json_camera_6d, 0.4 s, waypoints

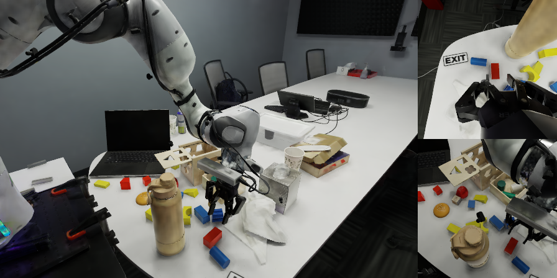R 28 243 731, -27 95 13, -74 -29 61, 54. Camera 630, -1 -90 -44
{"arm": {"position": [0.028, 0.243, 0.731], "rotation": [-0.622, -0.065, -0.780, -0.736, -0.291, 0.611], "gripper": 0.054}}

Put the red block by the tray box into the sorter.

{"arm": {"position": [0.016, 0.303, 0.742], "rotation": [-0.603, -0.056, -0.796, -0.755, -0.282, 0.592], "gripper": 0.054}}
